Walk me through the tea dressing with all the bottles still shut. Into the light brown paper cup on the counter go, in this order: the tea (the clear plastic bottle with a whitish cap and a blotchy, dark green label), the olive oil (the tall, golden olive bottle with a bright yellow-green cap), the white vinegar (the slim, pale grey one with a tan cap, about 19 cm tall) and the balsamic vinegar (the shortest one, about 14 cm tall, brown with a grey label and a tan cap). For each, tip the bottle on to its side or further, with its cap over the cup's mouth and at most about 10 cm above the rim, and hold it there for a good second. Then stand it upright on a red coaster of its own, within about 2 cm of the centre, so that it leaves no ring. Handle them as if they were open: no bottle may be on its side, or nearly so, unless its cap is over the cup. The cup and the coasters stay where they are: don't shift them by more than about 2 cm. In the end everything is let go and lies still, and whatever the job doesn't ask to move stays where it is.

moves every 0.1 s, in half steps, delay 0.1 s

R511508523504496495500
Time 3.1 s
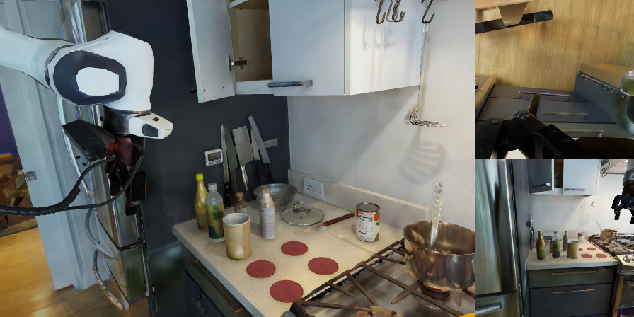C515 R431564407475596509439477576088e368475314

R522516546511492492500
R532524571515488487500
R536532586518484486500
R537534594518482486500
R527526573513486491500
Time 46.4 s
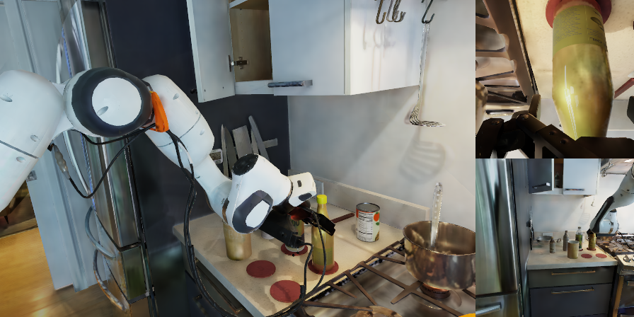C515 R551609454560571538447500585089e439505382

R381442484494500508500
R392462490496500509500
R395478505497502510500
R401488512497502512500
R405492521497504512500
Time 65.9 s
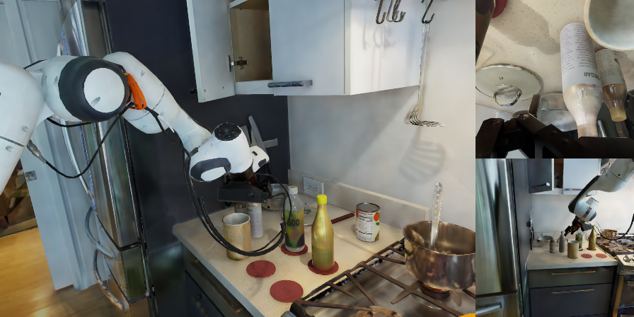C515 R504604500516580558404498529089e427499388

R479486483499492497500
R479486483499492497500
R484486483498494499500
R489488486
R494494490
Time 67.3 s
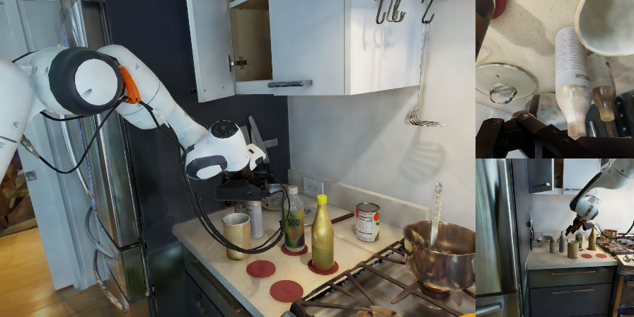C515 R501602497515580558403499526089e426496386

R505502504
R505502504
R505502504
R511514523501498498500
R517526544501496498500
R520548559
R523568571
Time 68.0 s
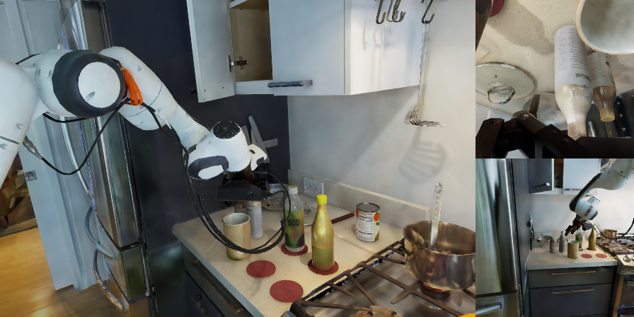C515 R501603499513580558403499524089e427498387

R518560558
R518564558
R522566560
R523560558
R520558554
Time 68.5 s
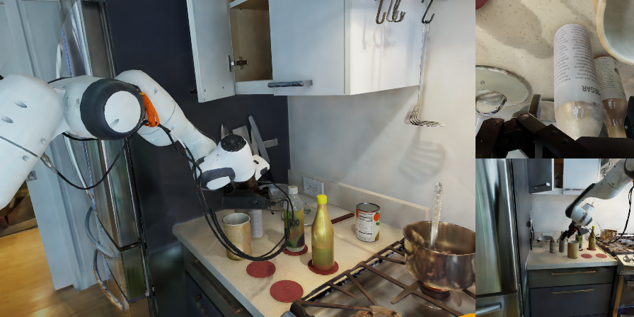C515 R503614508512580558402499522089e431508394

R516540541
R513522528
R511508519
R509500513
R505498509501502498460
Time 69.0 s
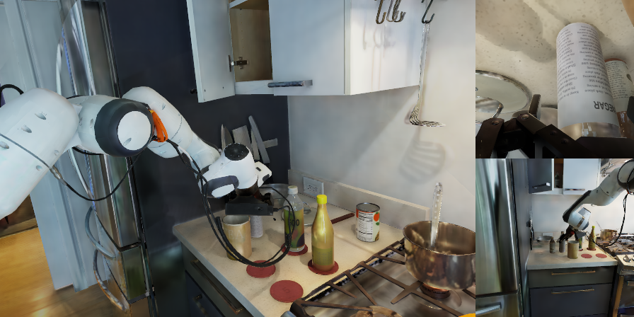C515 R505620513513580558403499522089e432516398

R500502504501502498460
R500504500501500498460
R501504498500500500460
R502502496501502498460
R503500499501502498460
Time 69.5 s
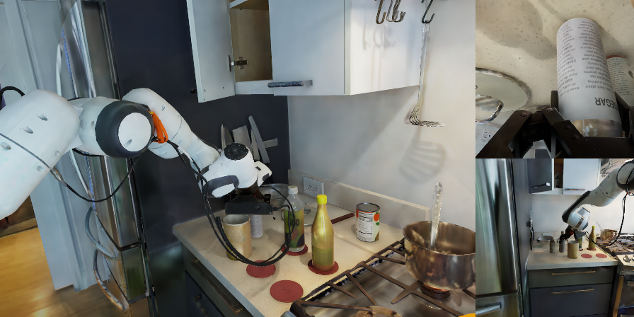C515 R505620514513580559403499523055e432517399

R504498497501502498460
R501498498501500498460
R501476498501500498460
R499454497
R499422497
R499388497
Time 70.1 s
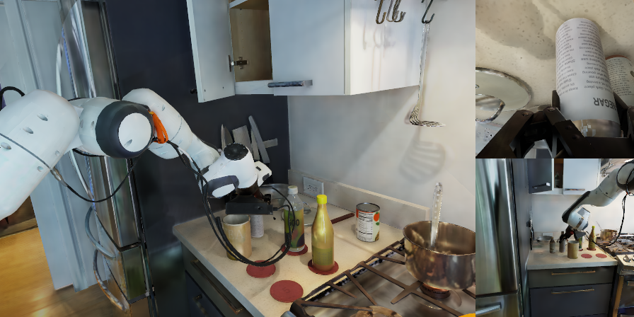C515 R506620514514580559403500523053e432517398

R495396497
R487418494
R481448489497498505490
R479470483495498506490
R480480481495498506490
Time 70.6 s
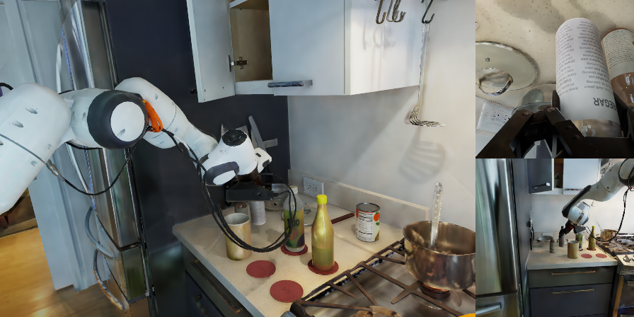C515 R508609516516578560403502524053e430513397

R483478485
R487478489
R492482494
R496490498
hold
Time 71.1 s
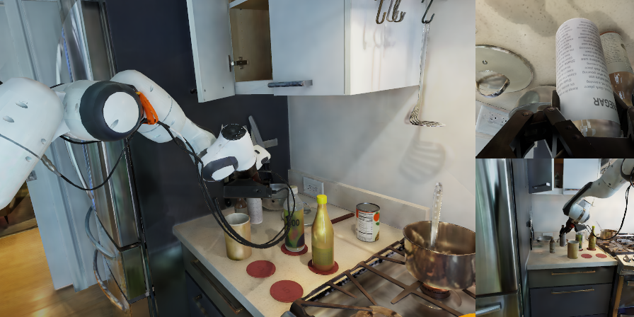C515 R505606513514580558403499524053e428509396

R501504503
R503506504
R505506504
R505502507
R505502507
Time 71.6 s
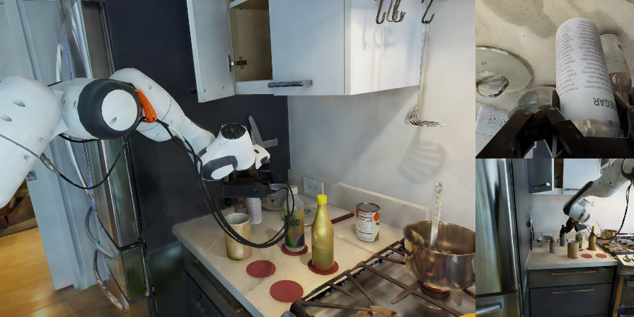C515 R505606513513580558403499524053e428508396

R505502507
R505502507
R505502507
R505502507
R490494502502502505490
R474488498502504514490
R447476490502508528490
R421462484503510539490
R426458482504508533490
R416450472504508538490
R406450461502510541490
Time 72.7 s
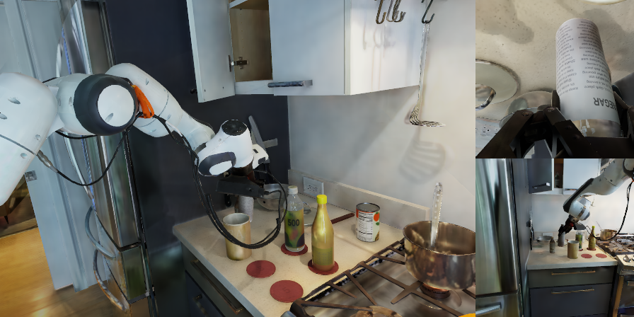C515 R498604513505581558405485528053e427505394

R417460460502508537490
R414462447500510540490
R410462438500510547490
R426470446501508538490
R426468437500508540490
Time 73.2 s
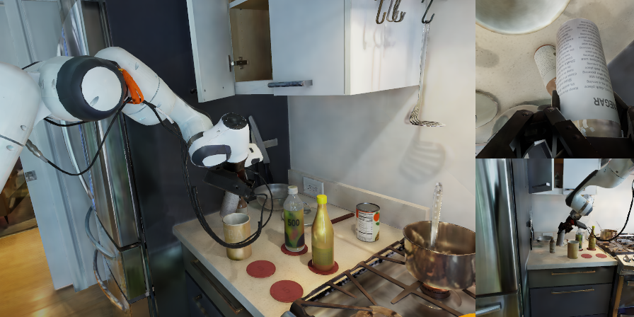C515 R486599509490581558413465534053e425498389

R423470429500510545490
R419474420500510551490
R421478415498512555490
R426482419497510556490
R430486428497510556490
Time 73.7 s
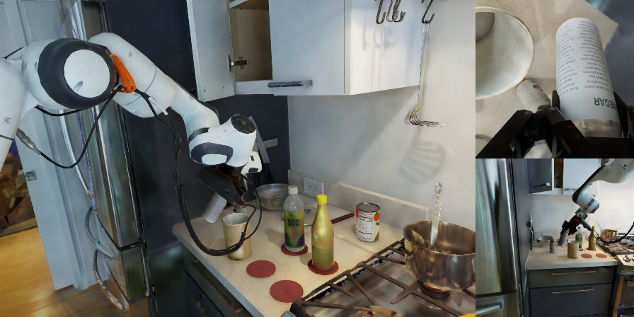C515 R477598498472577557427444540053e425493383

R435488442497510556490
R440490455499508557490
R446486465499508557490
R454486475501508558490
R466482483501508558490
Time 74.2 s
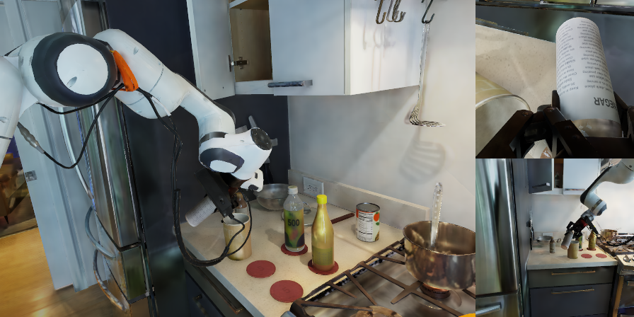C515 R468598487450567555451426546053e428492379

R475478492502508559490
R483468503504508560490
R490462511504506560490
R497458516506506561490
R500456518505506563490
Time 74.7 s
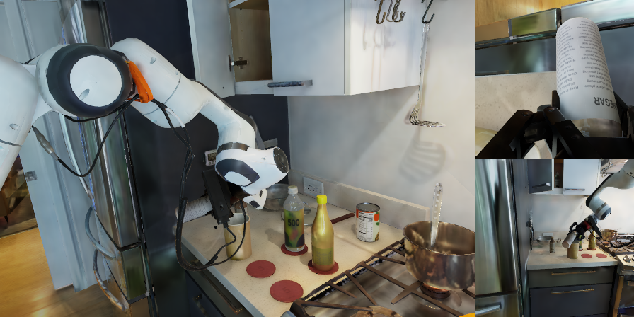C515 R464597483433550555478416550053e435497378

R504456520505506563490
R507458521508506562490
R509460522509504555490
R509462522509504549490
R507466521509504536490
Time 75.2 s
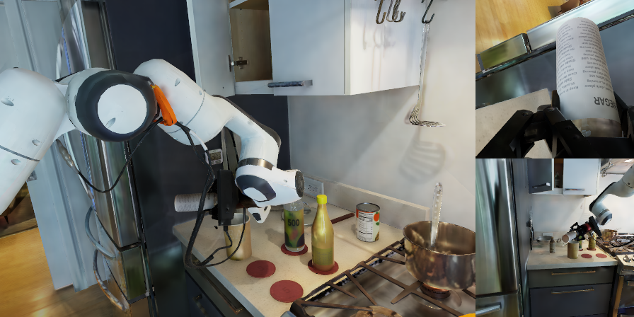C515 R464594483422528556506415552053e443506379

R506466521507504526490
R505466518509504518490e521518488
R501464516508502515490e515512487
R502464514509502513490
R502470510508502511490
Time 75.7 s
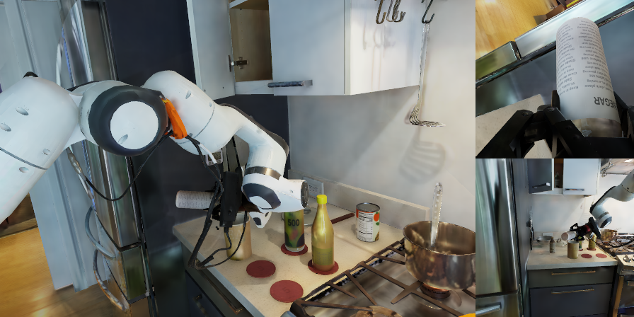C515 R465593484420521557515415551053e447511379

R501476507506502510490
R502484505505502507490
R500492504
R498498504
hold
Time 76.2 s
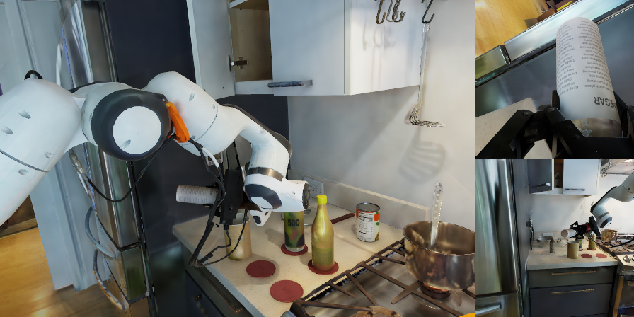C515 R466590485420516558519415549053e448512377

hold
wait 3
R499504497498498490490
R500508496498498481490
R498514490498496468490
R498522486497492452490
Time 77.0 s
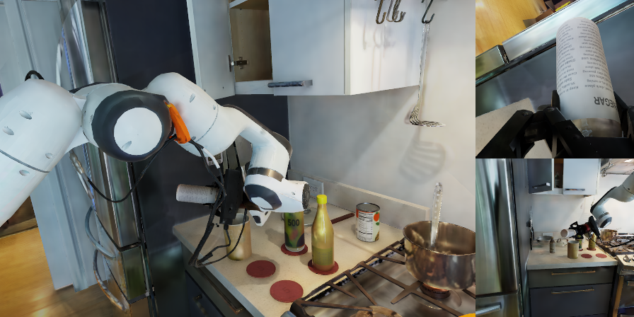C515 R466590485420516558518414548053e448512378

R496528480495490442490
R494528475495490437490
R493530470494490435490
R493530463495490433490
R497530456497490434490
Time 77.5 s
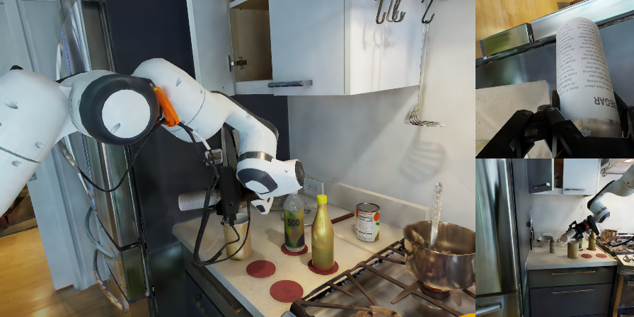C515 R467593486425538554491413549053e442506379

R501526452497488434490
R507520445497488434490
R510512443497488434490
R515502438498488435490
R519494434499488433490
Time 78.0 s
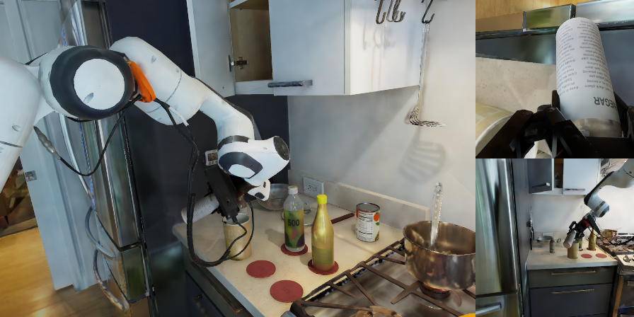C515 R468597483439561551461422548053e434496378

R527490426499486433490
R532488420499486433490
R542488409501488434490
R548490401504488433490
R557494397504488433490
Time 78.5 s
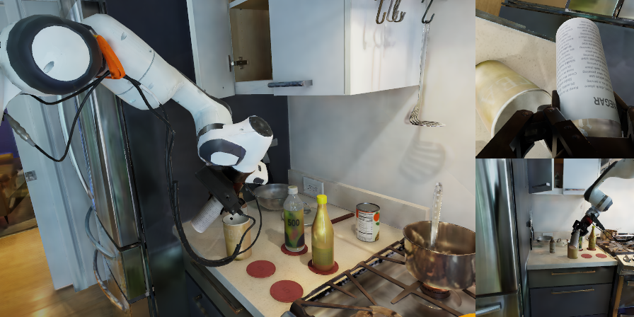C515 R475596476460577549435438545053e424486374

R563496393504488433490
R571500401504488433490
R576502408504488433490
R581506426506490434490
R585508439507492435490
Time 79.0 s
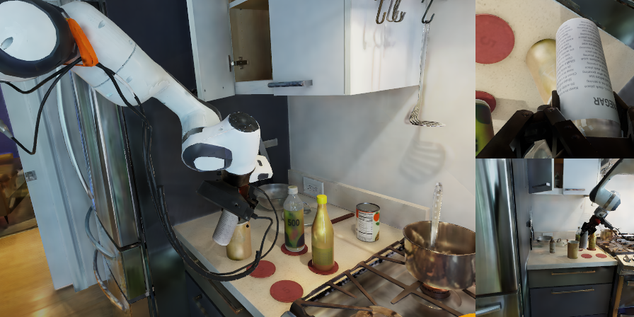C515 R488599463487585552417463541053e419481368

R586516460507492435490
R587524478505492436490
R573542491502492445490
R560556500498494454490
R548544501496494467490
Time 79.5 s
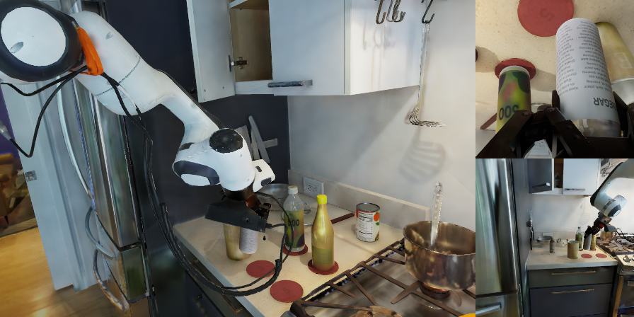C515 R501604460513581557409487538053e421483370

R541542498494494475490
R535534492494494479490
R532520489494496481490
R528508487494496481490
R526498488493496483490
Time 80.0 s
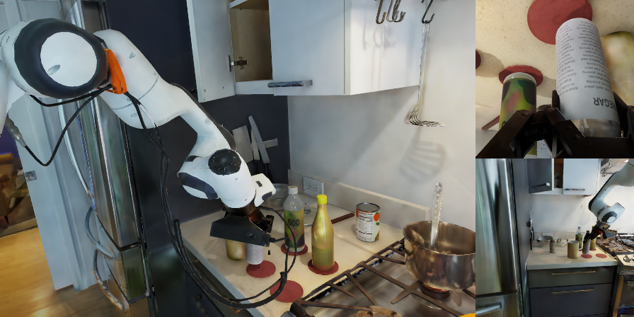C515 R503613461517580558408492538053e427488373

R521490488493496483490
R520488485493496483490
R520488485493496483490
R519490483493496483490
R516502486494496486490
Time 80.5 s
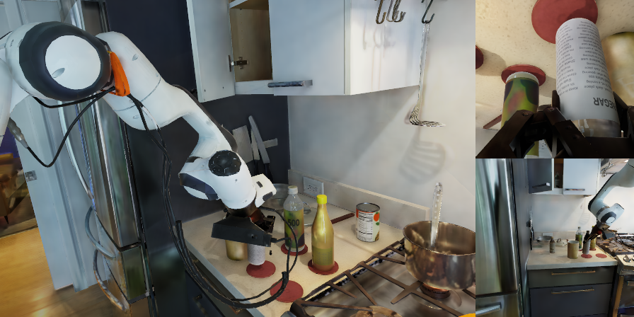C515 R505613461518580558407494537053e428489374

R510512489495496491490
R505520494
R504520495
R505520498
R504520500
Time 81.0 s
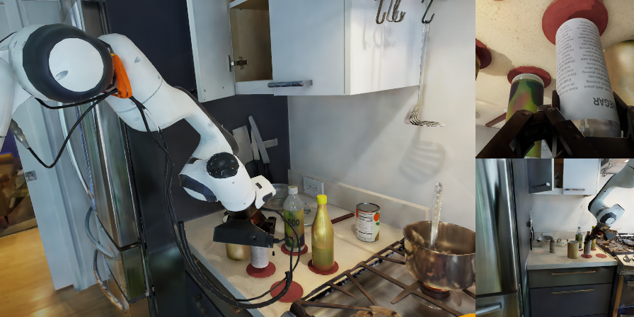C515 R505615460521580556407499536053e428489374

R506520501
R506518501
R506518501
R506514501
R504508500
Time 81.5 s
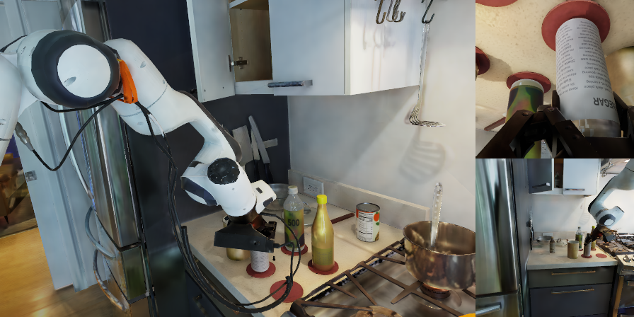C515 R505618460521580556407499536053e430491375

R504504500
R505502498
R505500498
R505500498
hold
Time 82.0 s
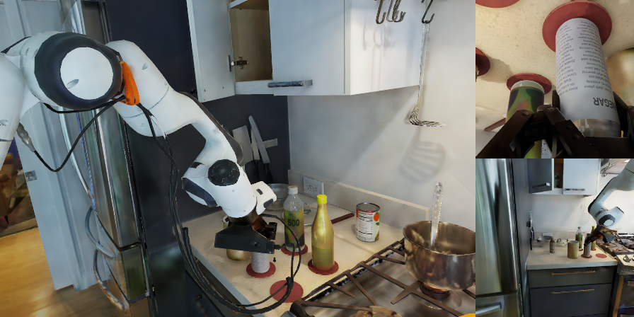C515 R506619460521580556407499536053e431492375

hold
hold
hold
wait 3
R498500499500500500537
R498500499500500500537
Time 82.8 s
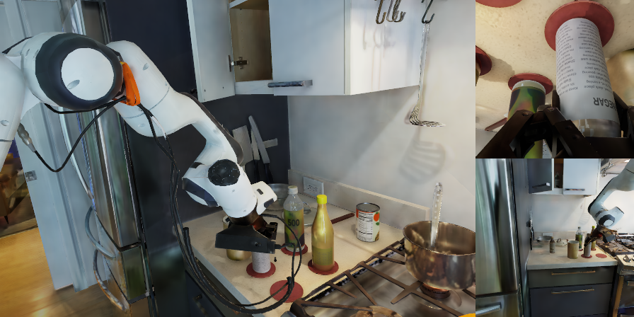C515 R506619460521580556407500536053e431492375

R498500499500500500537
R497504496500500500528
R489490481499500502518
R484472470499500502509
R476448453
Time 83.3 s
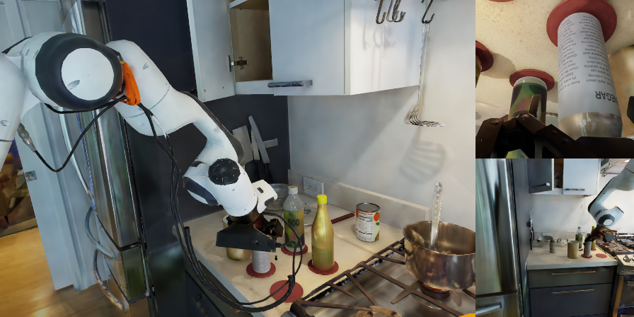C515 R507618460522579557407500536089e430491374

R466428437
R456410434
R447400439499502506500
R443396466498506508500
R443398490497510510500
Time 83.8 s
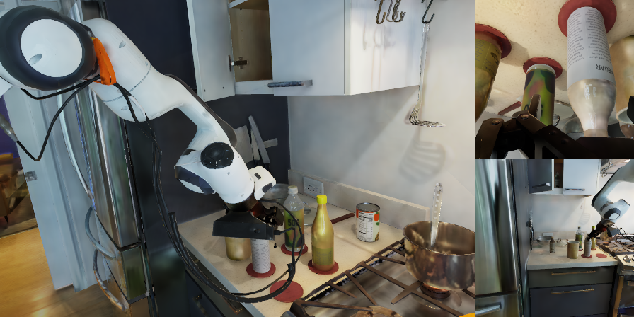C515 R508607454525579556407503537089e425485369

R441414525496514509500
R443430548496516509500
R445456562496520507500
R452476568497522505500
R463494549497518505500
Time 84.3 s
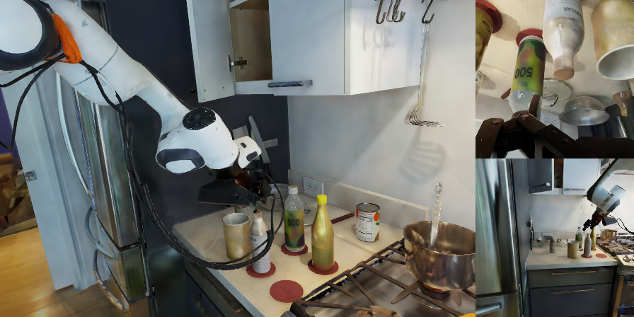C515 R501588463529579554411502545089e413478367

R467508550500518504500
R473520556500520504500
R476526557500520504500
R472534571501520503500
R472538580502520501500
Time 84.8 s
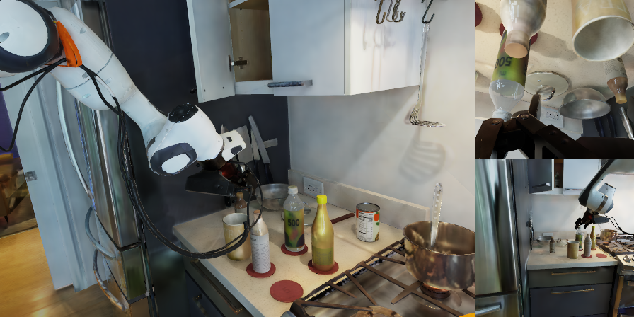C515 R495586474533579552416500554089e409479372

R473542587502522501500
R484536565502516501500
R483536567503516499500
R485538568501518498500
R480540577501522498500
